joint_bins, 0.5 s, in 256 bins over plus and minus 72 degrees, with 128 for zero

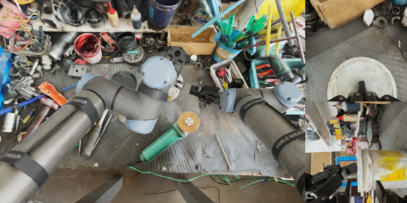R joints -88 -120 -110 -145 203 -103, 537 -171 114, 34 93 -10, -6 -9 -99, 41. L joints -111 -113 -102 -34 87 7, 575 -78 124, 32 -17 -93, -49 -87 0, 0. Camera 305 -19 793, 26 1 -97, 3 -100 0

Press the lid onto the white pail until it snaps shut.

128 128 128 128 128 128 116 128 128 128 128 128 128 0
